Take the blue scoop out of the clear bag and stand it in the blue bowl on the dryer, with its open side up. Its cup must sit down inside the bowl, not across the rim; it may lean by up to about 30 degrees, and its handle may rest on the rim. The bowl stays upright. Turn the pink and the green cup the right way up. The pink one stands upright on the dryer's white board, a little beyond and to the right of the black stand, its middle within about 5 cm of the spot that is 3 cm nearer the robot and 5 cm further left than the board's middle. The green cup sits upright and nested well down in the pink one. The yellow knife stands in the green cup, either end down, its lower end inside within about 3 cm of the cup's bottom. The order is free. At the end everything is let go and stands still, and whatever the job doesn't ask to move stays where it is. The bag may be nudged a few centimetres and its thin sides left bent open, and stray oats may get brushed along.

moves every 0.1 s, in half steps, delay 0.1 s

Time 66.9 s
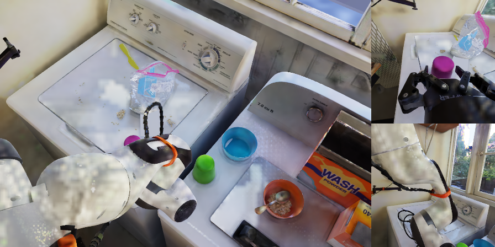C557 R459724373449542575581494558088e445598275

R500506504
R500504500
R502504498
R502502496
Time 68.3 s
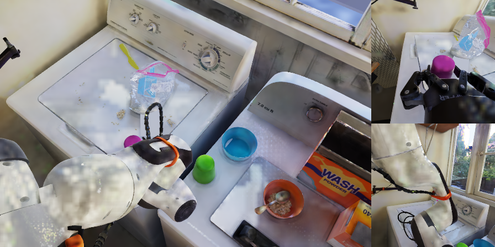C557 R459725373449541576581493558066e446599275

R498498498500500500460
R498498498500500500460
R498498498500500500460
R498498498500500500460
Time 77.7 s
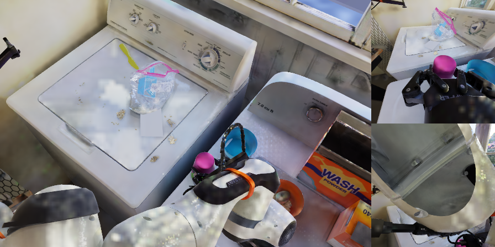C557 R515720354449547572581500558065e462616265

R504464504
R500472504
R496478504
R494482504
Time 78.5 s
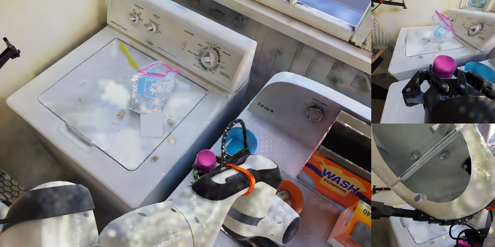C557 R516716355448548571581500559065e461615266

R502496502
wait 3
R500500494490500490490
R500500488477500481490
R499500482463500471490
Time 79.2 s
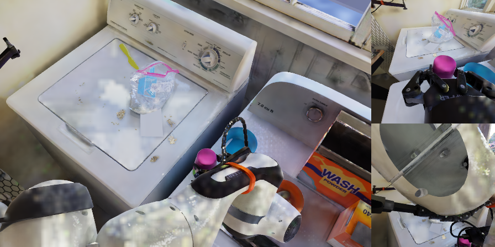C557 R517715355449550570581500559065e459612267

R495502476453500465490
R487502472449498462490
R485504468447498460490
R485510464447498460490
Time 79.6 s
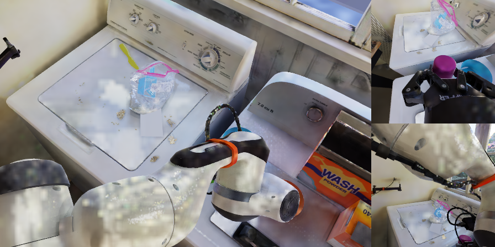C557 R518714354458570558581500559065e452604273

R485514460449500460490
R487518458449500462490
R487520458451500463490
R489520460451498463490
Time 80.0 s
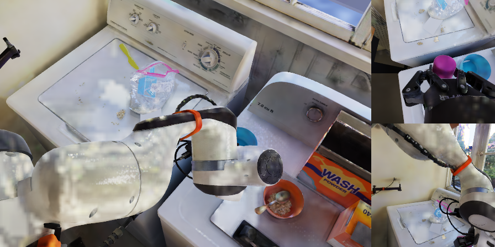C557 R517714351472588538581500559065e443596279

R491520462453498463490
R491522464453498463490
R491522466455498463490
R491524468455496463490
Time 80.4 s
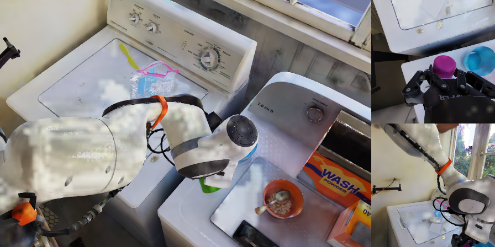C557 R517717346488598515581501559065e436593284

R491524470455496463490
R493526472457494463490
R493528476457494463490
R493532478459494465490
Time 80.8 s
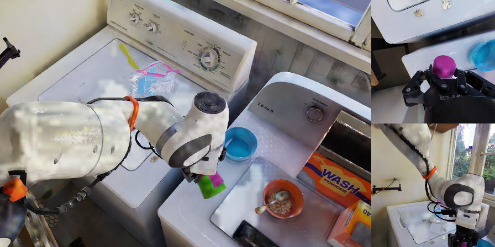C557 R517720342505599490581502559065e432591288

R493534480459494465490
R493540482459492467490
R492542484461492471490
R494540490471492479490
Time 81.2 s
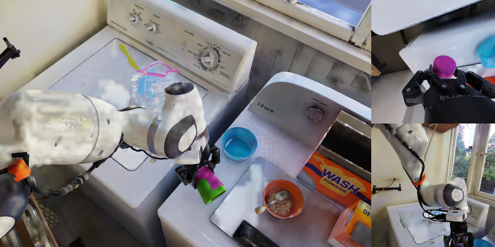C557 R516723338523592469581499559065e431592292

R496540494474494483490
R498538494476494485490
R500536496476492485490
R500534502478492489490
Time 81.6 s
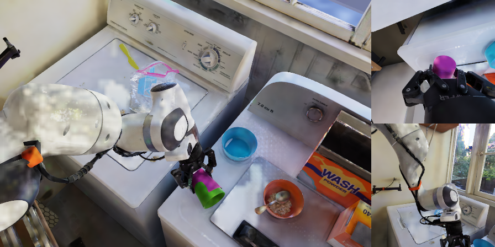C557 R516726336531585458581499558065e432594296

R500536508486492494490
R504536510492492498490
R504536510494492500490
R504530510496492502490
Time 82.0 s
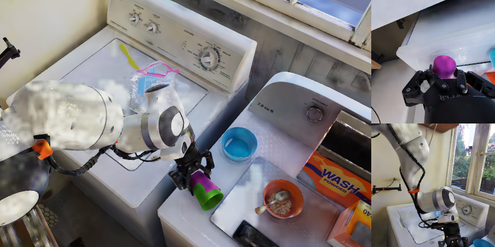C557 R515728335534582454582499558065e434595298

R504526512496490504490
R502522514496490504490
R502520514496490502490
R500520514496490504490
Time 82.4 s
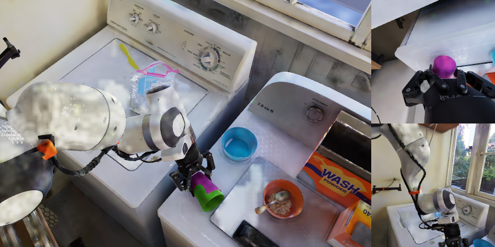C557 R516729335534581453582499557065e434596299

R500522512498490504490
R498520512498492504490
R500514508498494502490
R500508508
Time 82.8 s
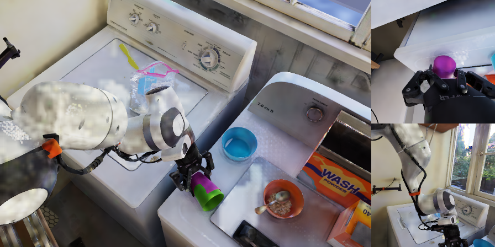C557 R516731336535581453580500560065e435597300

R500502506
hold
hold
hold
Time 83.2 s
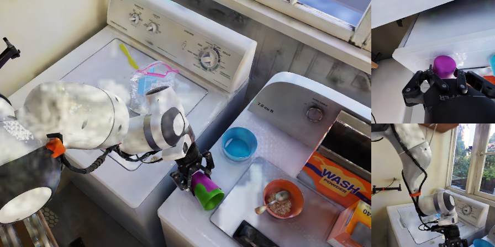C557 R516731337536581453579500561065e436597300

hold
R498500498502500502523
R500500498502500502523
R500500498502500502523
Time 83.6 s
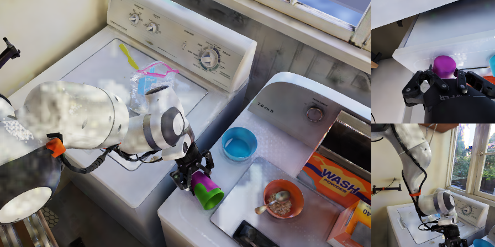C557 R516731337536581453579501561071e436597300

R500500498502500500517
R498500498502500500508
hold
hold
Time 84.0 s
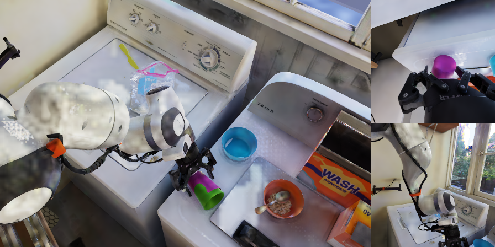C557 R516731337535581453579501561088e436597300

hold
hold
R496500498
R496500498
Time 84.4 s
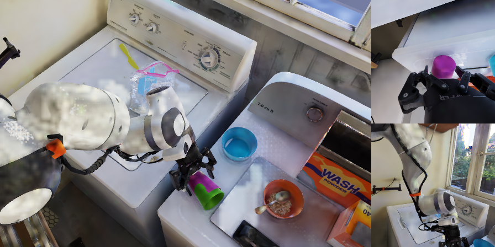C557 R516732337535581454579500561088e436597299

R496498498
R500492496514500510500
R502488496527502521500
R504480490537502529500
R506474486541502531500
R502472486543502531500
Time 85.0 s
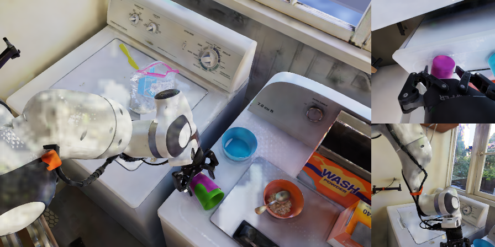C557 R517731337524592468579500561088e436595294

R496476492543502531500
R492482496543502531500
R492488498543500531500
R492492498543500531500
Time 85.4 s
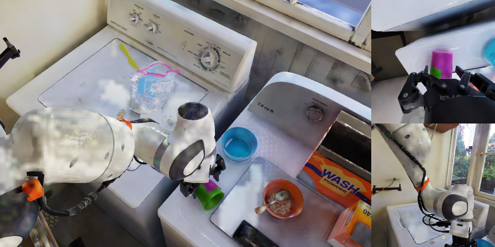C557 R518728335508599490580500560088e436593286

R494494498543500531500
R496498500543500531500
R498502504543502533500
R496508506545500537500
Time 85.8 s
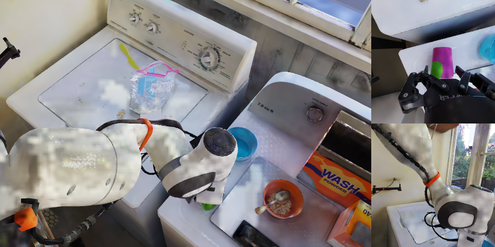C557 R518727333494599512581498559088e438593280

R500510512547500539500
R508512516549500539500
R511514520549500539500
R513514522551500540500
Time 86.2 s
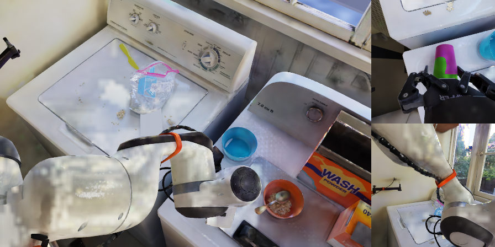C557 R517729331478592533581499559088e444597273

R513514524551500540500
R513510524539500531500
R513504526525500521500
R509498528516500512500
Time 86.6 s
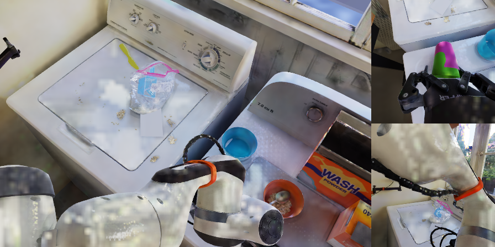C557 R518732330466581548581499558088e451603266

R503492530510500510500
R499488526506500508500
R499490520506500508500
R502494512504502506500
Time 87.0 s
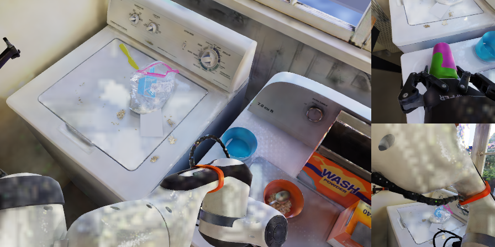C557 R519730333464579551581499559088e453605265

R502500508
R502504504
R500506502
R500504500
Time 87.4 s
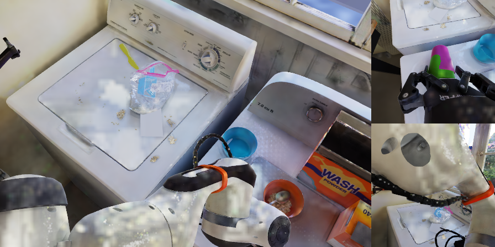C557 R519730334463577552581499558088e454606265

hold
R500500496
R500500494
R500500496
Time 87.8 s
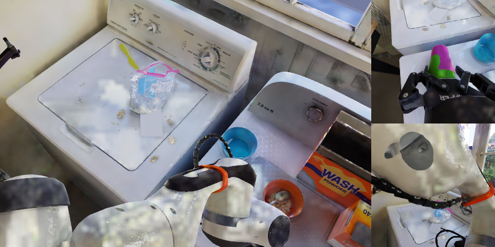C557 R519731334463577552581500558088e454607265

R500498496
hold
hold
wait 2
R498498498498500500460
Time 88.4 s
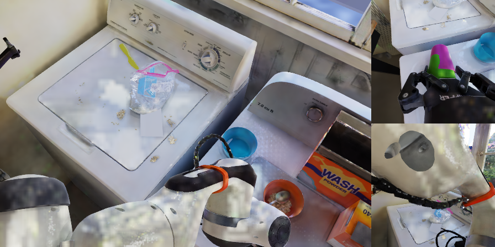C557 R519731334463577552582500558088e454607265

R498498498498500500460
R498498498500498500460
R498498498500498500460
R498500498500498500460
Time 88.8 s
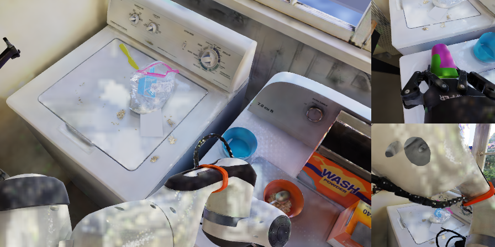C557 R519731334463577552582500558073e454606265

R498500498500498500460
R498500498500498500460
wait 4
R500454498496496494490
R500408498494494490490
